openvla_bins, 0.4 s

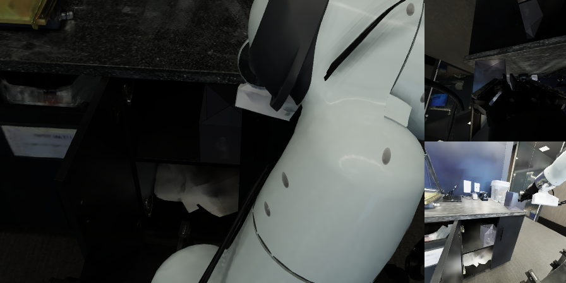R 160 -170 1104, 26 -17 95, -94 -26 21, 17. Camera 1245, -1 -64 -77

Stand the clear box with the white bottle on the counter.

102 146 145 125 127 128 47
